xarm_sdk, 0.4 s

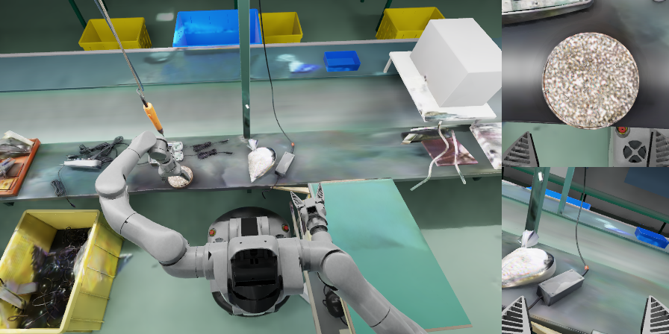R 363 -261 189, 93 -1 -36, 11 -94 31, 119. L 525 372 40, 9 2 -100, 2 -100 -2, 119. Camera -179 12 1275, 53 -2 -85, -5 -100 0
right.set_servo_cartesian([363.0, -260.8, 188.5, 139.5, -61.3, 43.8])
right.set_gripper_position(844)
left.set_servo_cartesian([525.5, 372.0, 40.0, -179.1, -4.9, 1.3])
left.set_gripper_position(841)

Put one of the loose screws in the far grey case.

left.set_servo_cartesian([527.1, 343.6, 29.3, -179.0, -4.5, 1.0])
